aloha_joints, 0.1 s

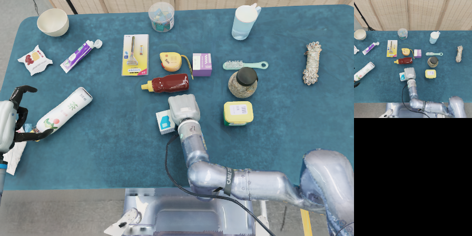R joints 56 -129 41 -81 -22 70 -75, 383 36 38, -14 48 -87, 97 25 -1, 57, tips -29 91 117, -44 139 131, -41 81 83, -51 85 62, -65 76 51. L joints -6 -66 -5 -111 81 90 16, 338 355 227, 55 -39 -74, 83 26 49, 91, tips -17 72 137, -10 152 144, 11 77 95, 23 85 78, 40 86 69. Camera 150 0 715, 33 4 -94, 1 -100 -4
[-0.105, -1.159, -0.085, -1.938, 1.420, 1.570, 0.283, 0.94, -0.017, 0.072, 0.137, -0.010, 0.152, 0.144, 0.011, 0.077, 0.095, 0.023, 0.085, 0.078, 0.040, 0.086, 0.069, 0.983, -2.251, 0.716, -1.414, -0.381, 1.229, -1.308, 0.56, -0.029, 0.091, 0.117, -0.044, 0.139, 0.131, -0.041, 0.081, 0.083, -0.051, 0.085, 0.062, -0.065, 0.076, 0.051]

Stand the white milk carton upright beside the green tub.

[-0.105, -1.159, -0.085, -1.938, 1.420, 1.570, 0.283, 0.98, -0.017, 0.072, 0.137, -0.010, 0.152, 0.144, 0.011, 0.077, 0.095, 0.023, 0.085, 0.078, 0.040, 0.086, 0.069, 0.985, -2.253, 0.710, -1.398, -0.390, 1.222, -1.295, 0.35, -0.029, 0.091, 0.117, -0.044, 0.139, 0.131, -0.041, 0.081, 0.083, -0.051, 0.085, 0.062, -0.065, 0.076, 0.051]
